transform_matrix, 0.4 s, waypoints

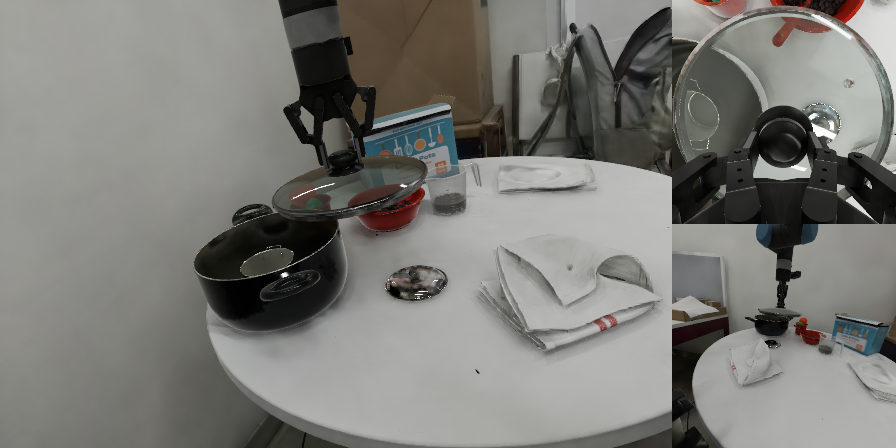R 717 82 218, 0 0 -100, -67 -74 0, 42. Camera 225 455 365, 76 -52 -38, -62 -75 -22
matrix: 0.743 -0.669 -0.001 0.717 -0.669 -0.743 -0.002 0.082 0.001 0.002 -1.000 0.218; gripper: 0.042

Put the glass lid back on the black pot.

matrix: 0.745 -0.668 -0.001 0.791 -0.668 -0.745 -0.001 0.180 0.000 0.001 -1.000 0.207; gripper: 0.002
